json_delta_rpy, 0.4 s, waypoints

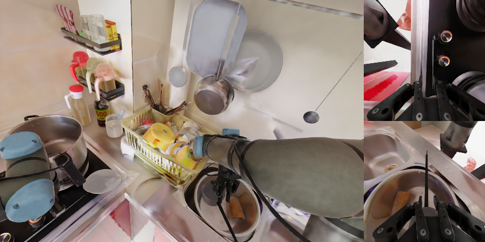R 383 -359 31, -56 0 -83, -14 98 10, 36. L 315 280 110, -5 4 -100, 62 78 0, 31. Camera 16 -24 772, 76 -16 -62, -9 -98 15

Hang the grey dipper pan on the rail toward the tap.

{"right": {"position": {"x": -23.6, "y": -2.0, "z": -41.2}, "rotation": {"roll": 0.4, "pitch": 0.3, "yaw": -1.1}}, "left": {"position": {"x": 15.8, "y": 19.1, "z": -53.2}, "rotation": {"roll": 0.1, "pitch": 0.5, "yaw": 0.2}, "grip": 0.35}}
